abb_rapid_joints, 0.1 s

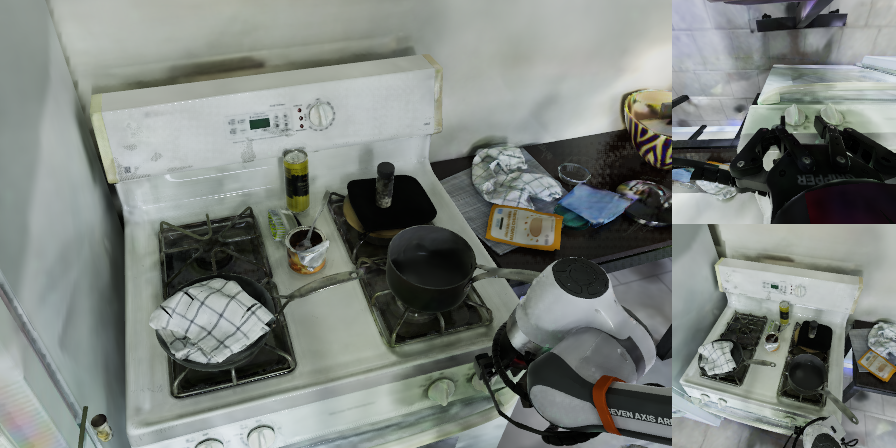R joints 23 -47 -59 -171 -59 140 21, 322 -109 168, 22 -2 -98, 7 100 0, 54. Camera -103 363 1039, 69 -25 -68, -33 -94 1
MoveAbsJ [22.8,-46.8,-58.6,-170.8,-59.1,140.2,20.8], vmax, fine, tool0;
g_MoveTo 54.2;

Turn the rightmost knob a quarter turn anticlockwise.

MoveAbsJ [23.5,-44.3,-60.4,-170.8,-60.4,141.6,21.2], vmax, fine, tool0;
g_MoveTo 54.1;
